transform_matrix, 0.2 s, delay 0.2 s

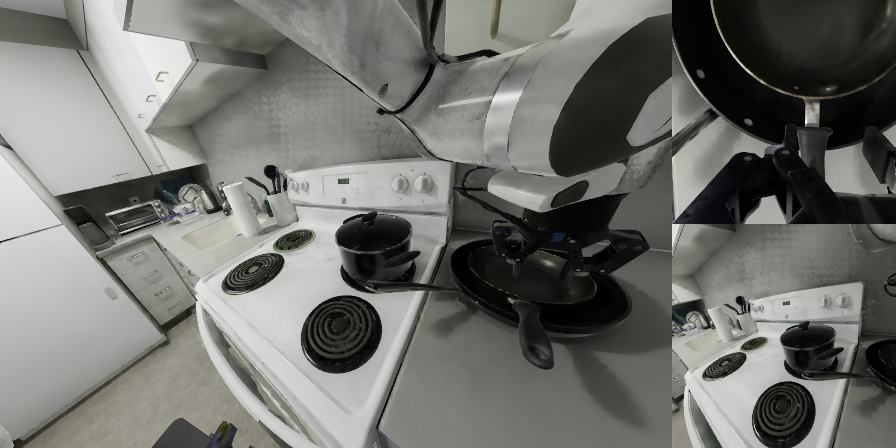R 492 -450 133, 17 -4 -98, -27 -96 -1, 50. Camera 160 -277 401, 81 42 -41, 36 -91 -21
matrix: 0.946 -0.272 0.175 0.492 -0.269 -0.962 -0.042 -0.450 0.180 -0.008 -0.984 0.133; gripper: 0.050

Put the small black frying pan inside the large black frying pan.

matrix: 0.948 -0.272 0.166 0.484 -0.268 -0.962 -0.050 -0.444 0.173 0.003 -0.985 0.154
